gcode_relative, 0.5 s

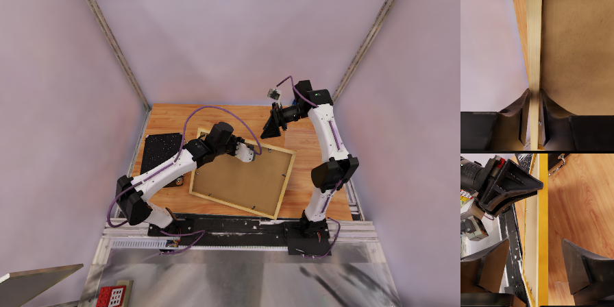R 323 -104 313, -1 90 -44, 83 -23 -50, 79. L 324 20 258, 59 -55 -59, -61 18 -77, 15. Camera -167 14 959, 51 2 -86, 1 -100 -2

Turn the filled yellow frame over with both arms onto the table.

T1 G91 G1 X0.0 Y0.0 Z-0.1 A0.0 B0.0 C0.0 S80.2
T2 G91 G1 X0.3 Y-0.7 Z3.8 A-0.2 B-0.6 C-0.3 S0.0
